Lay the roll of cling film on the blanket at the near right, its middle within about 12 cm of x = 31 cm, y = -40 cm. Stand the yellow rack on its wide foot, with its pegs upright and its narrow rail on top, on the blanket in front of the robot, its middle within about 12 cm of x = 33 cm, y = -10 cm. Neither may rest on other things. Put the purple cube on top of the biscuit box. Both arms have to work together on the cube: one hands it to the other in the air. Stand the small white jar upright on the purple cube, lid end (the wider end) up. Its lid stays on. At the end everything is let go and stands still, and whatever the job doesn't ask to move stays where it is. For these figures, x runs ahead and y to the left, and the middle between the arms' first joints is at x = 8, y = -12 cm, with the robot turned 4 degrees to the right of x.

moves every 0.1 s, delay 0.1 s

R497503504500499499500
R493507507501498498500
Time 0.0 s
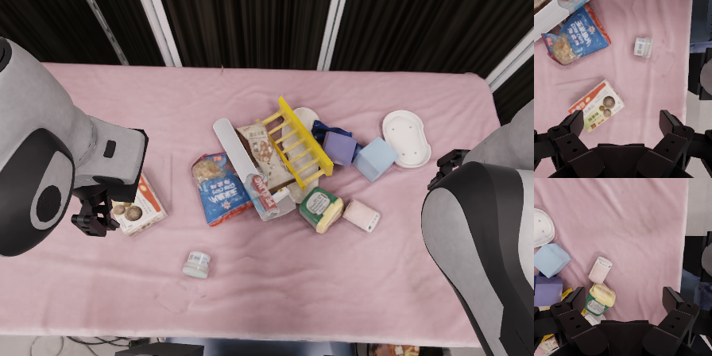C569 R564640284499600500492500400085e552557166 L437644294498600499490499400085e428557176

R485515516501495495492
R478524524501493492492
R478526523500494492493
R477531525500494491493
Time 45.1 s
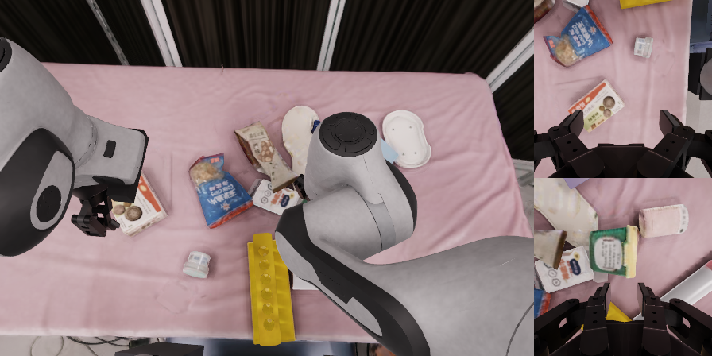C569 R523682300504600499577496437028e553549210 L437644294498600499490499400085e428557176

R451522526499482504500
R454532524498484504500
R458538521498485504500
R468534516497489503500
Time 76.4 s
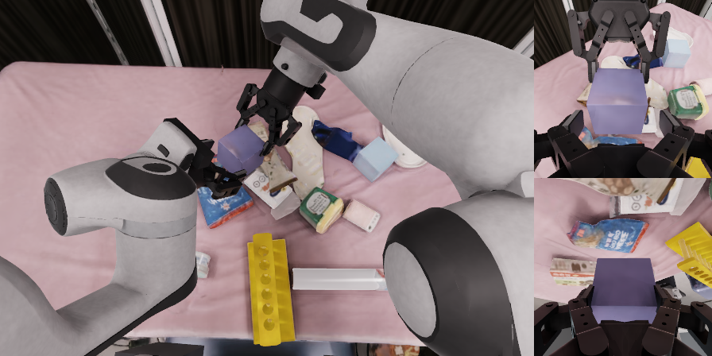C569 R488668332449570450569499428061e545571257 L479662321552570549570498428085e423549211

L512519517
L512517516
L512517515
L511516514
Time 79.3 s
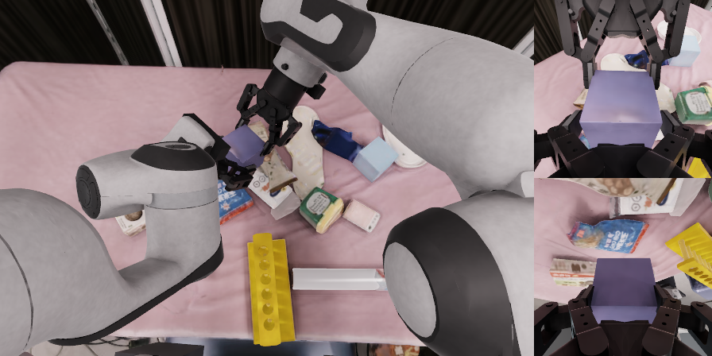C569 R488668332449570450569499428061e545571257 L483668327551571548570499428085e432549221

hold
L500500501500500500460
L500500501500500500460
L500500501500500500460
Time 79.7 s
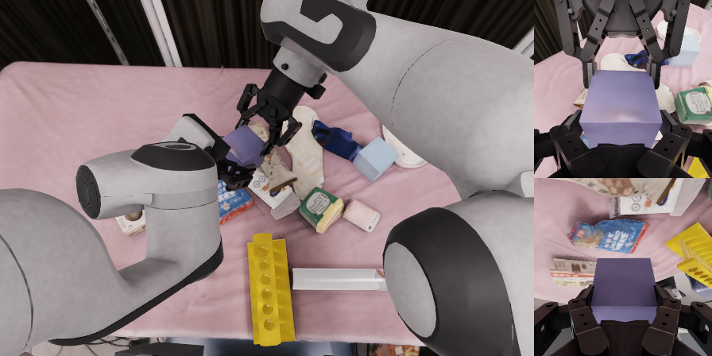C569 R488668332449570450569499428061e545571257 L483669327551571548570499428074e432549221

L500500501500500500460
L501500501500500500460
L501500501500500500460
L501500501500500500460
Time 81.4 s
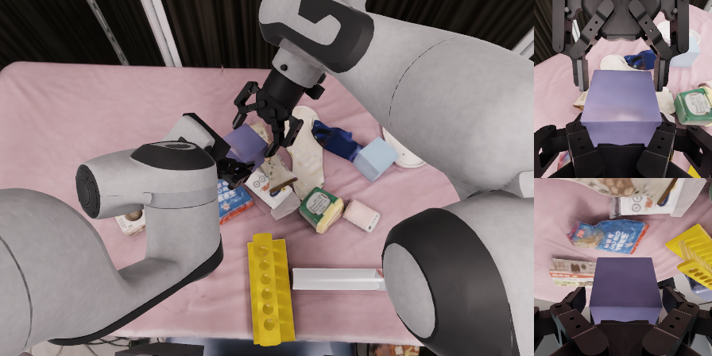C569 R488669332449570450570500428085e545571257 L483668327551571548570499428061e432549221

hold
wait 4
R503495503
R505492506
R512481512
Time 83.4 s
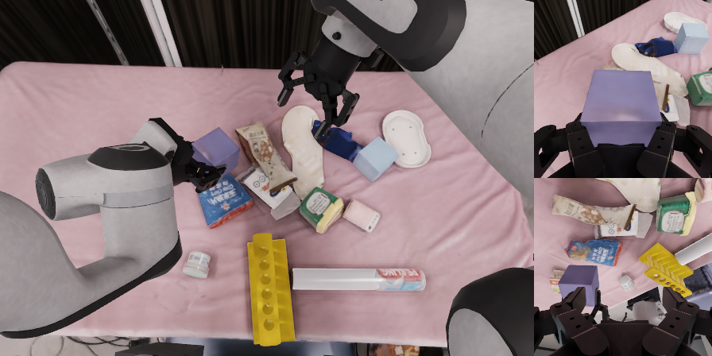C569 R512648332460584463569501428085e551559241 L467673327553570547568498426061e428549221

R533489480511500487500 L468491482506505494490
R535489481512500487500 L468492481506506494490
R540488480513500485500 L462494481506507494490
R532490484510501488500 L470495483505506494490
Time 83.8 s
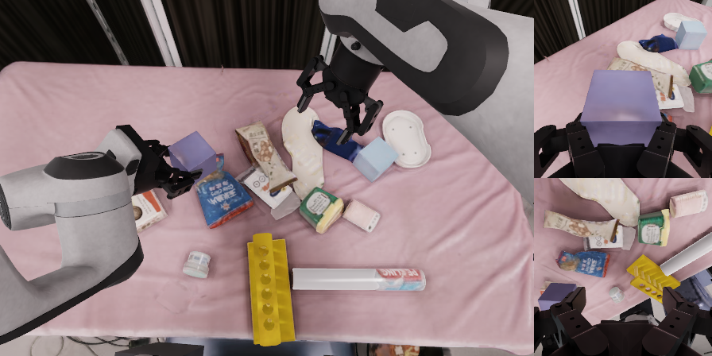C569 R520644327468590470570501428085e552554231 L457673325557567548566498425061e423549217

R521492488507501491500 L468495483505506494490
R512496494505501494500 L469495482505506494490
R508500500504501495500 L463495481505507494490
R507502502503501495500 L472495484505505495490
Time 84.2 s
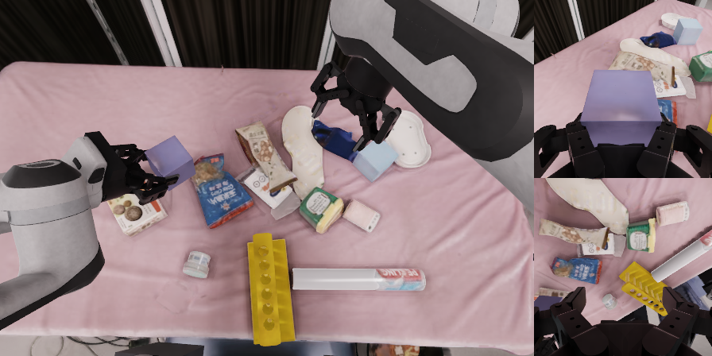C569 R526641323473593476570501428085e553551221 L444673323561564547562498422061e420549215

R507502503503501495500 L470496484505505495490
R505500502502501496500 L470498483505506495490
R502499501501501497500 L464500483505507494490
R500498499 L472500486504505495490
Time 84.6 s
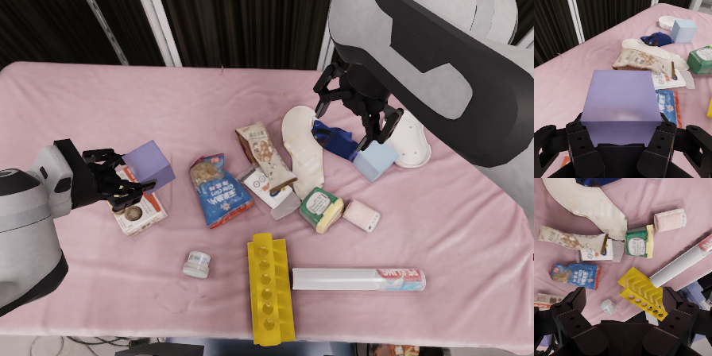C569 R528642324476594477570501428085e553551221 L433673320565559547560499420061e417549214

R499498499 L468506489503505496490
R498498499 L467512489502506497490
L466516490502507497490
L468528490502507498490
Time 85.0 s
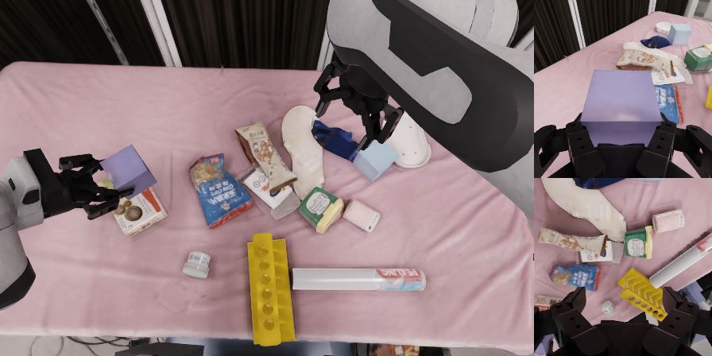C569 R528641323477595478569500428085e553551220 L423673317568554548558500418061e416550217

L475536491501506498490
L483539492500506499490
L491532496499504499490
L496528499
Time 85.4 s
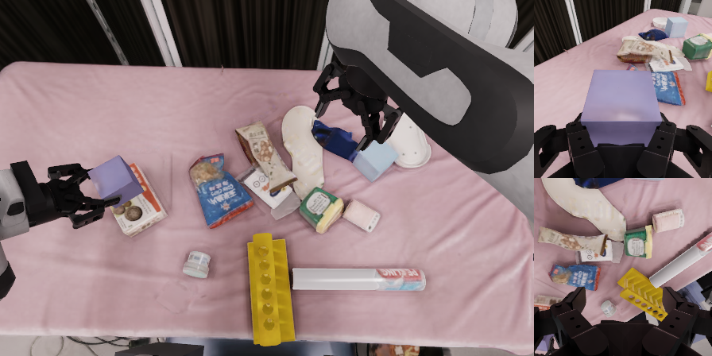C569 R528642323477595478569500428085e553550220 L415680315571553546554500416061e419551231

L499521501
L501517501
L502515501502501498490
L502513500502501497490
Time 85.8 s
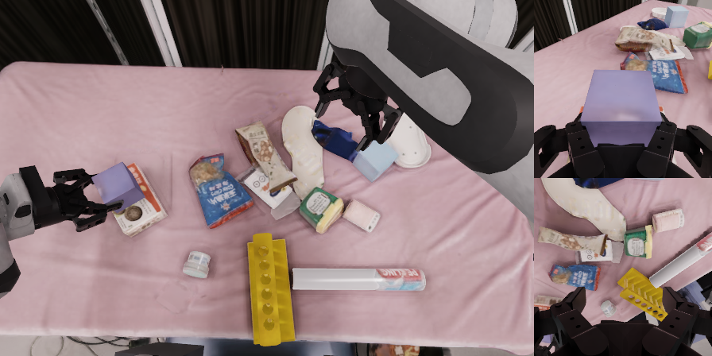C569 R528642323477595478569500428085e553550220 L414687315571555544553499415061e421554241

L502511500502500497490
L502511500502500497490
L502511500502500497490
L502509500502500497490
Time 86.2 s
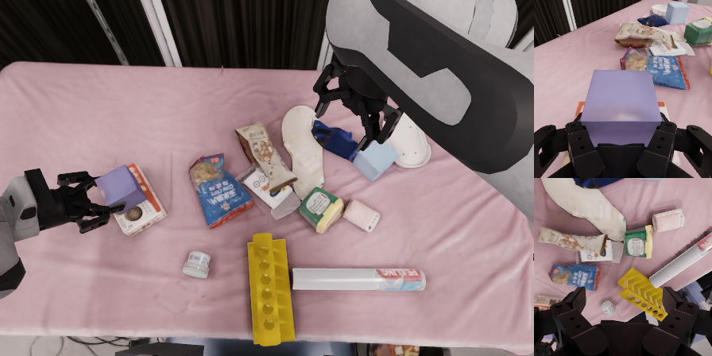C569 R528642323477595478569500428085e553550220 L414690315571555544553499415061e422556246

L502506500502500498490e496506511
L502504500502500498490
L502501501503500497490
L502500500503500498490
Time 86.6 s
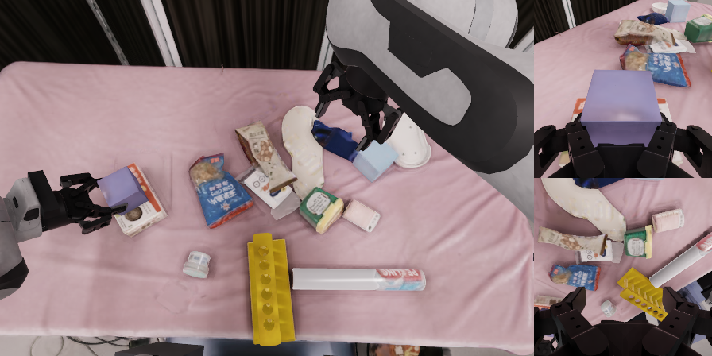C569 R528642323477595478569500428085e553550220 L414693315571555544553499415061e422557249

L502500500503500498490
L502500500502500498490
L502500499
hold
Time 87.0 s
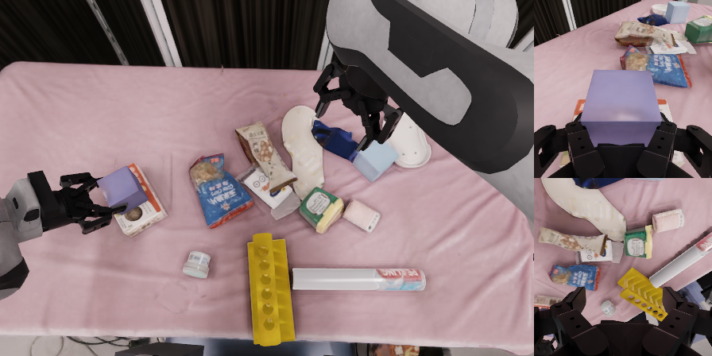C569 R528642323477595478569500428085e553550220 L414692315572554545553500415061e422558249

hold
hold
hold
hold
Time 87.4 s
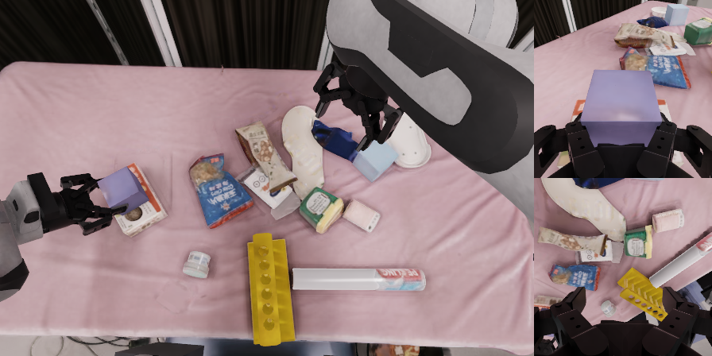C569 R528642323477595478569500428085e553550220 L414693315572553545553500415061e422558250

hold
L500500500500500500524
L500500500500500500524
L500500500500500500524
L500500500500500500516
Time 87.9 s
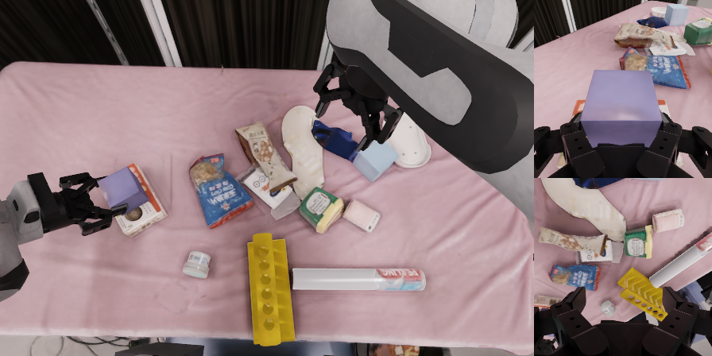C569 R528642323477595478569500428085e553550220 L414693315572553545553500415074e422558250

L500500500500500500505
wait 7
L496497498
L491494495
L478484486
L466474477
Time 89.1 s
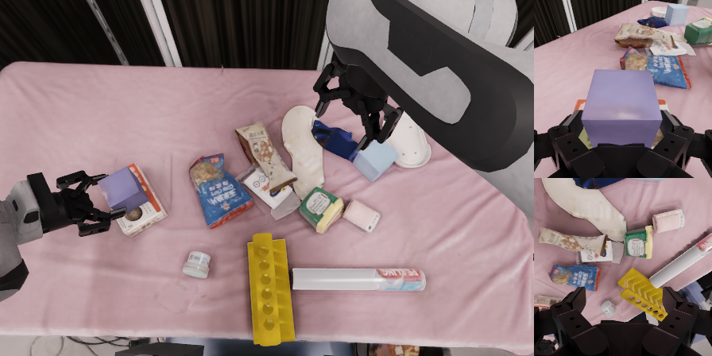C569 R528642324477595478569500428085e553551220 L414693314572553545553500415085e421558249

L469470465494498501500
L479467457489495502500
L493469465490494502500
L513472466488492503500
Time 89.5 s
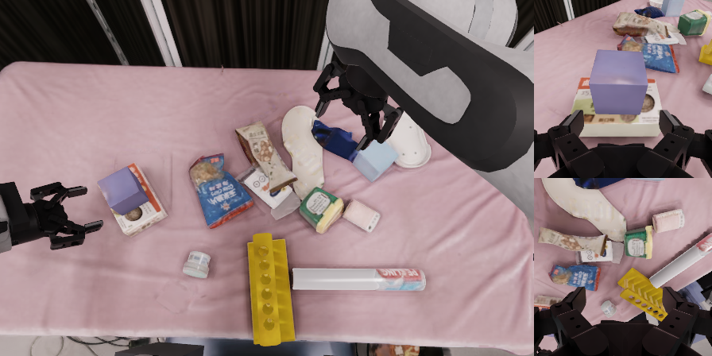C569 R528642324477595478569500428085e553551220 L404690307570558541553496415085e419556245

L527478464486491503500
L534483460482490505500
L538484461482489506500
L538485464482488507500
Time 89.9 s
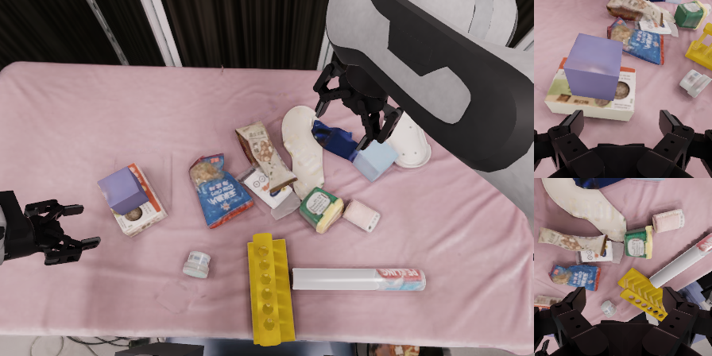C569 R528642324477595478569500428085e553551220 L406688294564570532559482422085e416550218

L535487467483488508500
L534492472482488509500
L534496475482488511500
L535501480481488512500
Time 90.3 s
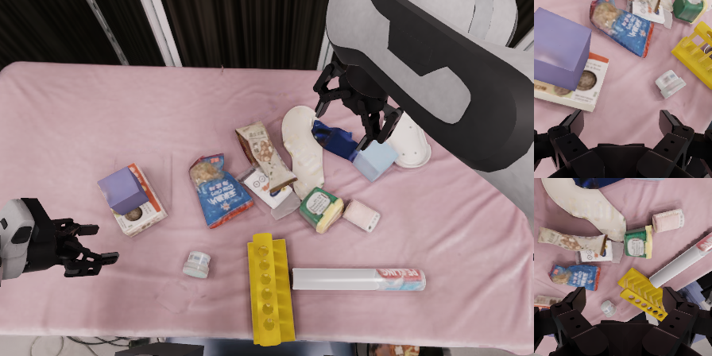C569 R528642323477595478569500428085e553551220 L417686284557579521568469433085e421550199

L534505481479488513500e592502504
L538509483476487513496e595506510
L542512484473485513500e579508508
L547515485471484514494e562508507
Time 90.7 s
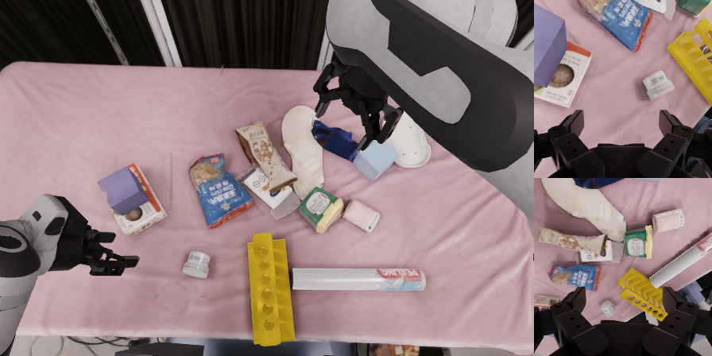C569 R528642323477595478569500428085e553551220 L426687281551586511573464442082e435550199

L548516488470484516500e544506507
L542514492474486515500
L531509499480488513500
L522506504485490509500
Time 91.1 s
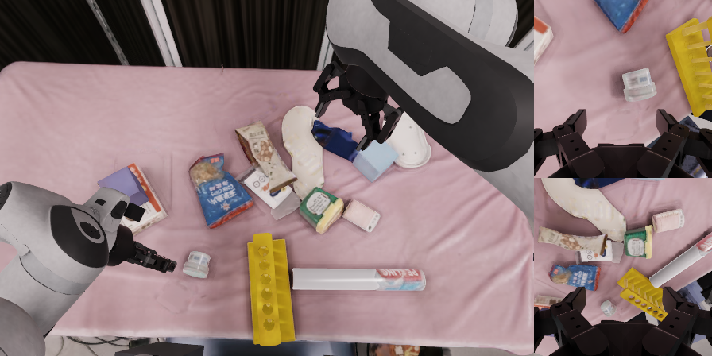C569 R528642323477595478569500428085e553551220 L441692276540591491582460460078e447551203

L511505506490492506500
L508506505491494506500
L505506504492495506500
L504506504492495506500
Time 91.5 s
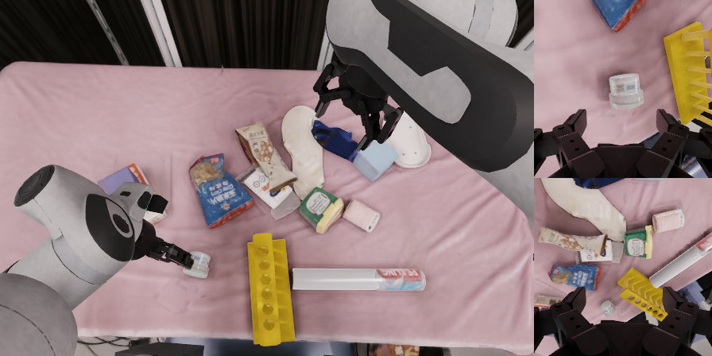C569 R528642323477595478569500428085e553551220 L449693276536591482587460473078e448551206

L503505505493496506500
L501504505494496506500
L500504506495497506500
L499504505495497506500
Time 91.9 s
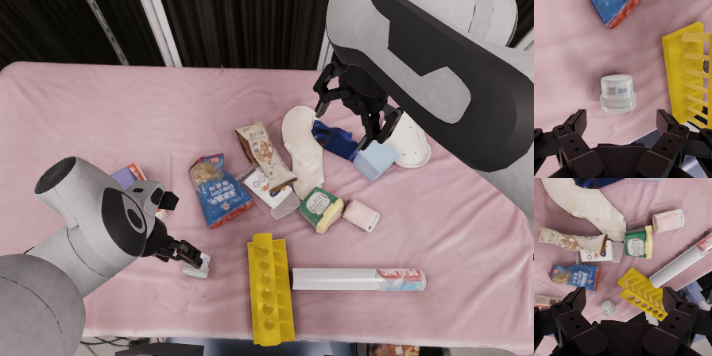C569 R528642323477595478569500428085e553551220 L453695275536591477588459477078e447550210

L499504505495497507500
L496503506497497506500
L493502506498497505500
L490501506500498505500
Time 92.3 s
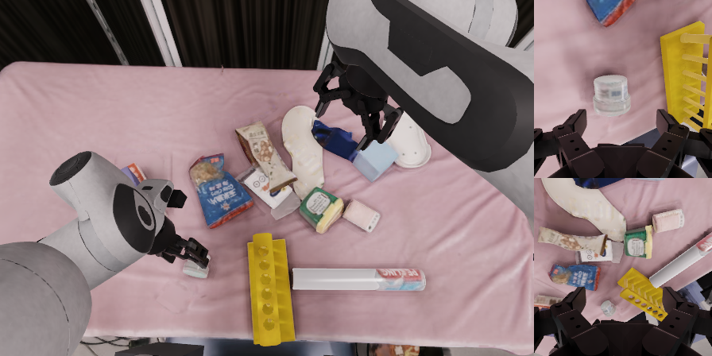C569 R528642323477595478569500428085e553551220 L456695275534590473589460481078e446550213

L488501506500498505500
L488501506500498505500
L488501506500498505500
L490501505501499505500
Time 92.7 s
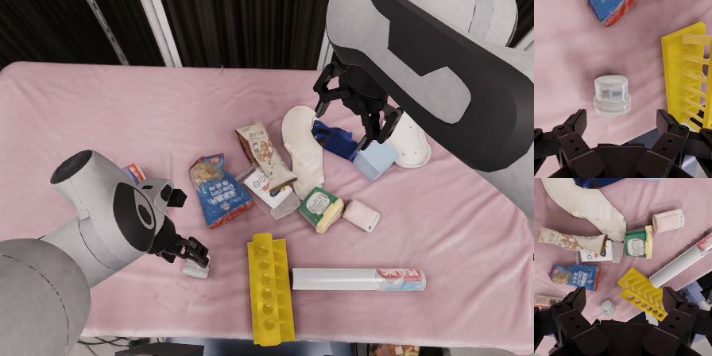C569 R528642323477595478569500428085e553551220 L455696276534590472590461482078e445550214

L494501504501499503500
L497501502
hold
hold
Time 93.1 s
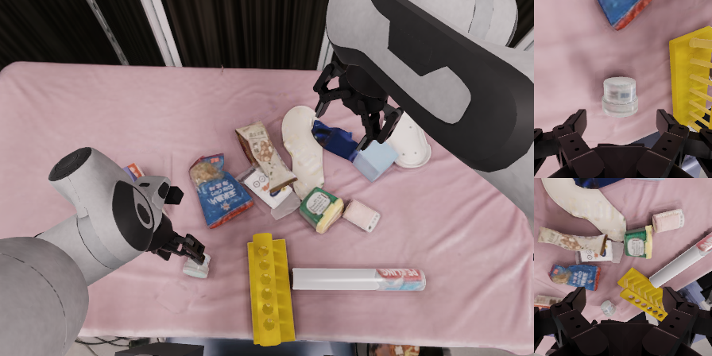C569 R528642323477595478569500428085e553551220 L453696277531591473591463482078e445550214

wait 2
L501504498
L502508498
L504516496
L506522494
L507523492
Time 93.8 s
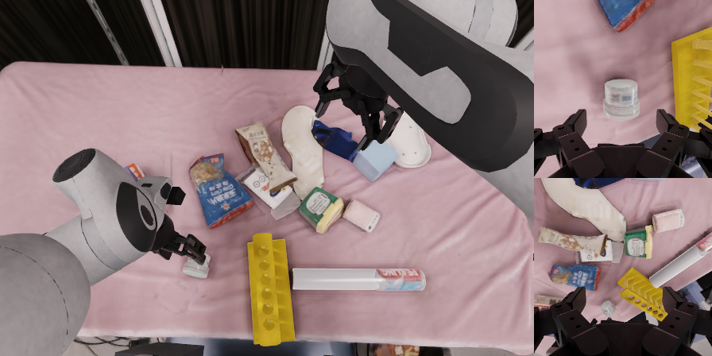C569 R528642323477595478569500428085e553551220 L453698277530592474592465482078e444550217

L507522491
L507518492
L505515493
L504512494
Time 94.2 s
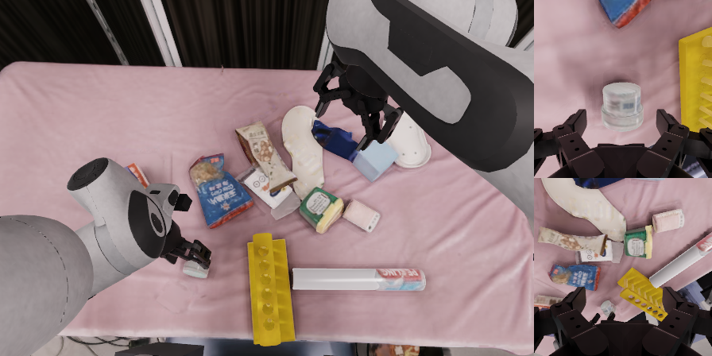C569 R528642323477595478569500428085e553551220 L455704276530591473591464481078e440550224

L504511494
L503510494
L503510494
L502508494
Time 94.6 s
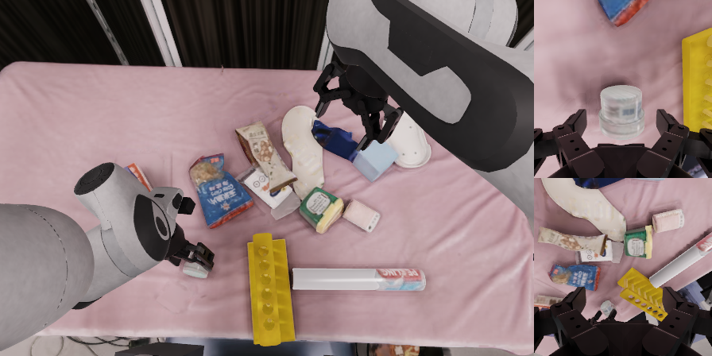C569 R528642323477595478569500428085e553551220 L456707275530591473591464481078e437550229

L501506495
L501503495
L500501496
L499500497
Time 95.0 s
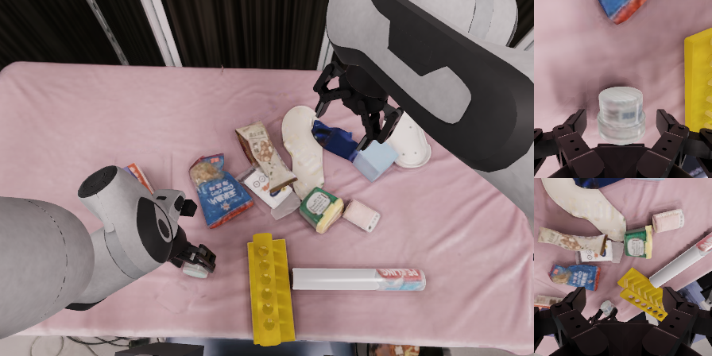C569 R528642323477595478569500428085e553551220 L457708274531591472591463481078e436551231

L499500497
L499500497
L499500497
L499500498
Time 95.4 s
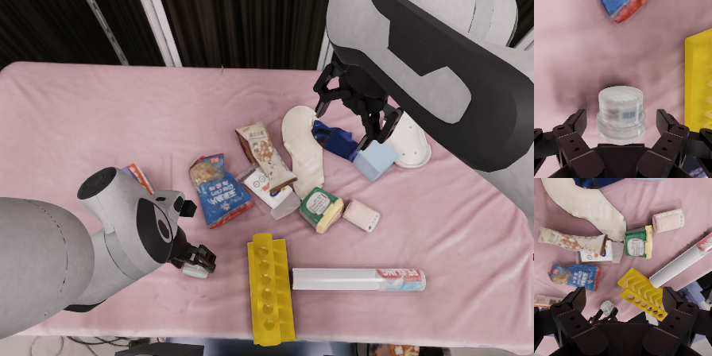C569 R528642323477595478569500428085e553551220 L457709274531591473591463483078e436551231

hold
hold
hold
hold
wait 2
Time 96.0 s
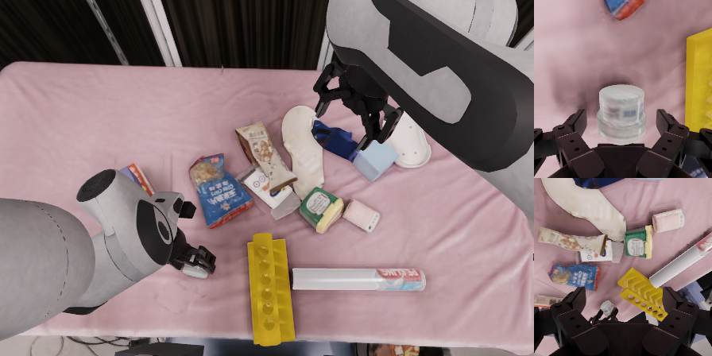C569 R528642323477595478569500428085e553551220 L457709274531591473592463483078e436551231

hold
hold
hold
hold
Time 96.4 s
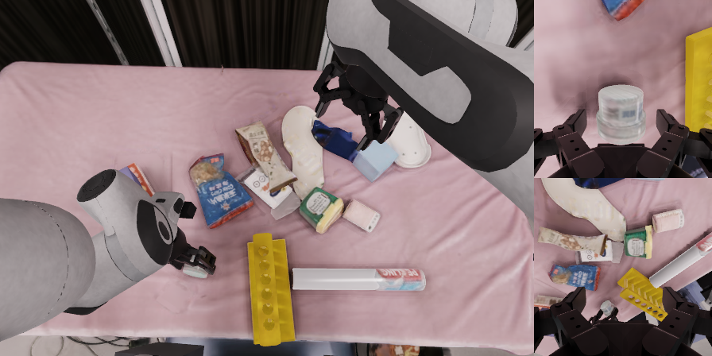C569 R528642323477595478569500428085e553551220 L457709274531591473591463482078e436551231

hold
hold
hold
hold
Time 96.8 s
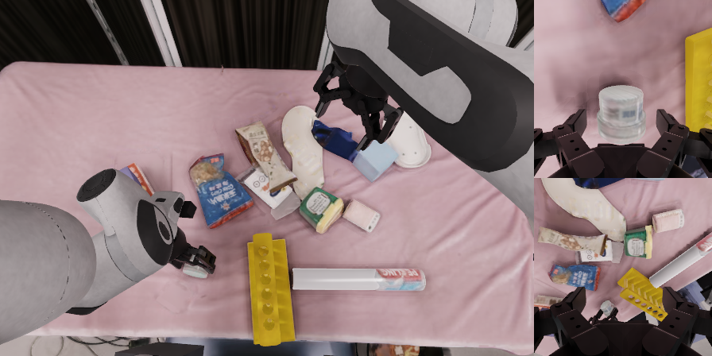C569 R528642323477595478569500428085e553551220 L457708274531591474591464482078e436551231

hold
hold
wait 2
L501499500499499500460
L501499500499499500460
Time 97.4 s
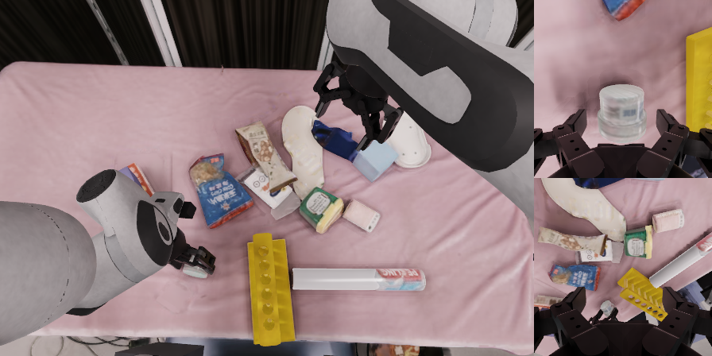C569 R528642323477595478569500428085e553551220 L457709274531591474592464482078e436551230

L501499500499499500460
L500499500499499500460
L500500500499500500460
L500500500499500500460
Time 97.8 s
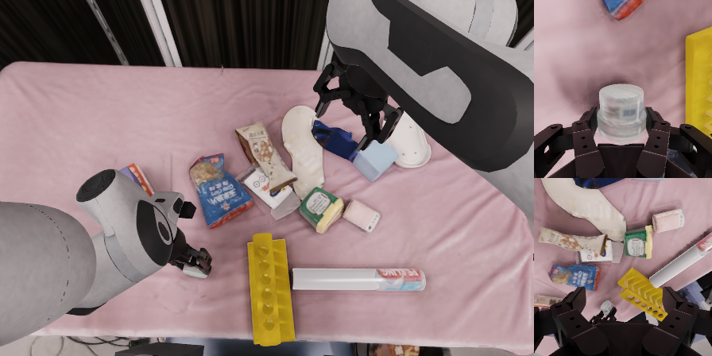C569 R528642323477595478569500428085e553551220 L457708274531591473591464482052e437551230

L500500500500500500460
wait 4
L498495502
L497490504
L491475509497498499490
L485462516494496498490
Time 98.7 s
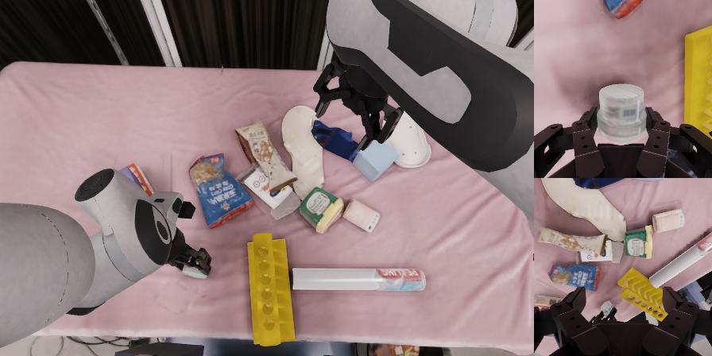C569 R528642323477595478569500428085e553551220 L457707273532591472591463483052e437550229

L478455522488492497490
L472454525484489497490
L471459526481487495490
L473465525479486493490
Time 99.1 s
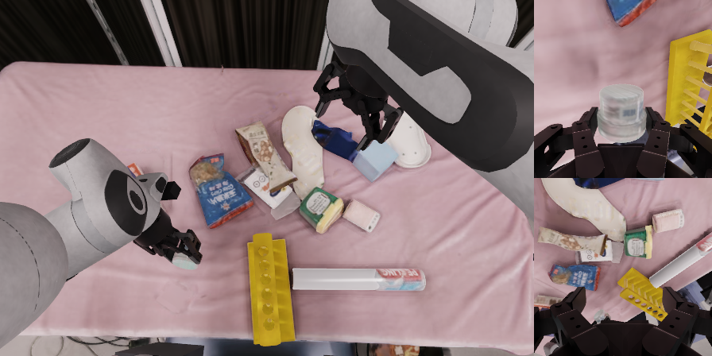C569 R528642323477595478569500428085e553551220 L452695278537586464591459494052e439550223

L476470525477486492490
L478474525476486490490
L480478527475486489490
L480481529475485488490
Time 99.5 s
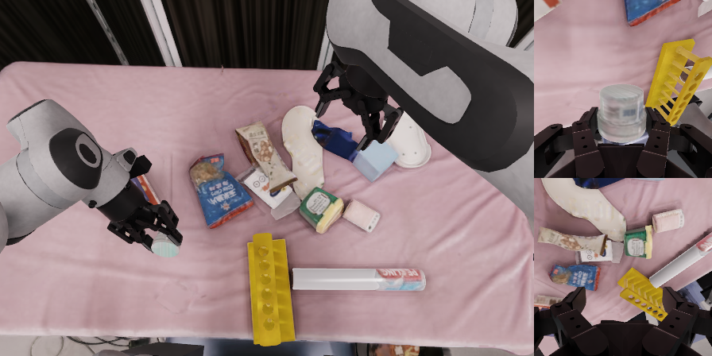C569 R528642323477595478569500428085e553551220 L446683282545577455589456513052e434550226

L478484529475485488490
L477486530475486488490
L476489529475486488490
L475490530475486489490
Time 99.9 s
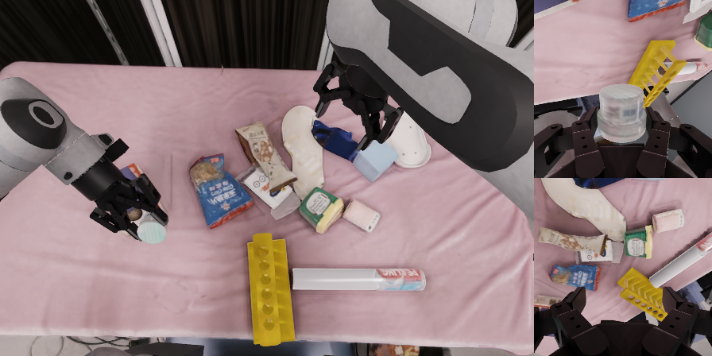C569 R528642323477595478569500428085e553551220 L441674288559562448581454537052e422552236

L475492529475487489490
L474493529475487489490
L473495529475487489490
L473497530476486489490
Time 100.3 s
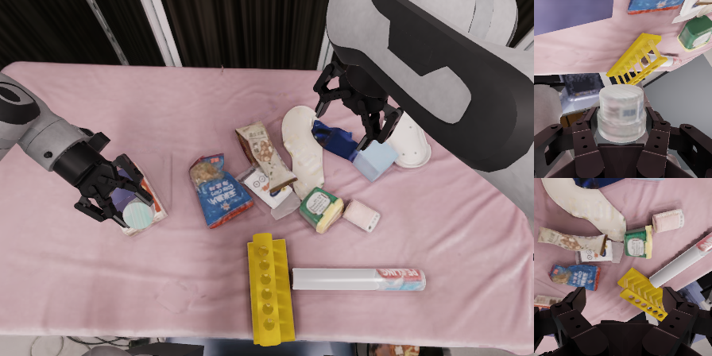C569 R528642323477595478569500428085e553551220 L436668294571543444570460559052e409559246

L474498531476485488490
L476498532476484488490
L476498532477484488490
L476498533477484488490
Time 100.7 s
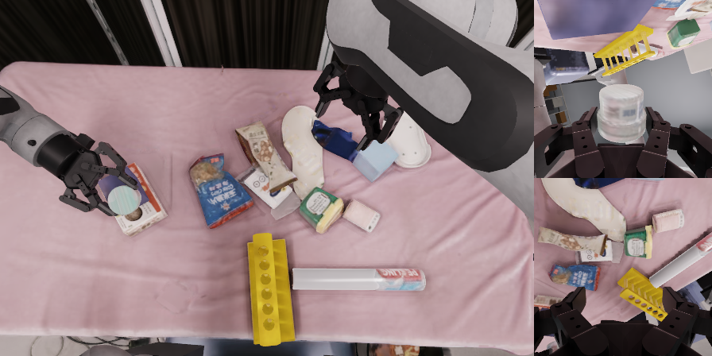C569 R528642323477595478569500428085e553551220 L429665300581525446559472575052e398567253

L475500532477483488490
L474502532477483488490
L474512530478484488490
L476520526481486489490
